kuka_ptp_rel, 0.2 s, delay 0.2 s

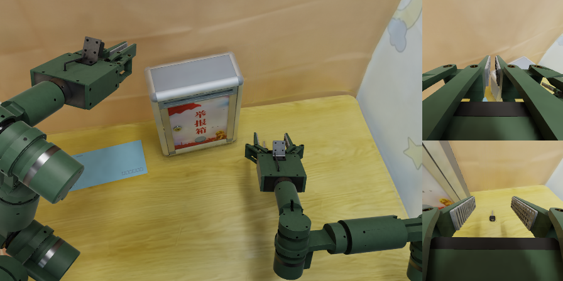R joints 139 -90 4 95 -8 -101 -91, 534 -160 112, 83 -11 -55, -13 -99 0, 69. L joints -138 -103 132 -119 1 108 -26, 589 148 410, 79 -35 -50, -40 -91 0, 9. Camera 67 47 953, 49 -6 -87, -11 -99 0

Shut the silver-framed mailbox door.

END
